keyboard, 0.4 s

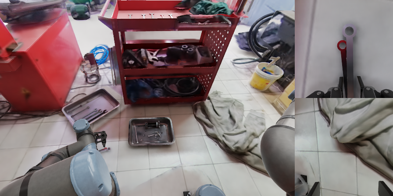R 691 688 352, -38 93 -1, 92 38 3, 88. L -324 939 403, 0 100 -1, 27 -1 -96, 25. Camera 959, 1 73 69, 100 -1 0

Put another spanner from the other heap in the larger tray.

L> r7 s1 x25
